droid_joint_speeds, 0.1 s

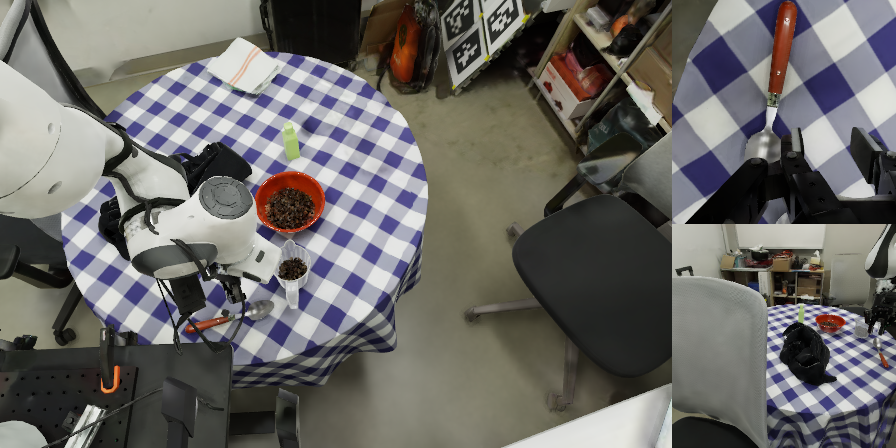R joints -39 33 -5 -136 30 157 -4, 309 -302 95, -1 21 -98, 92 38 7, 39. Camera 11 -503 921, 46 -2 -89, -5 -100 0

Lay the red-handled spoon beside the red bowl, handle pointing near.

[0.08, 0.04, -0.02, -0.09, 0.03, 0.07, 0.13, 0.54]
